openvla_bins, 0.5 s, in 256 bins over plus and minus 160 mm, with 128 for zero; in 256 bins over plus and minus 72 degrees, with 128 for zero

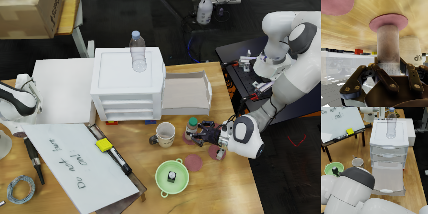R 153 109 1294, -75 -21 62, -55 72 -42, 51. Camera 1255, 0 -52 -86

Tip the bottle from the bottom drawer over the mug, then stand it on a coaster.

128 128 128 128 128 128 33
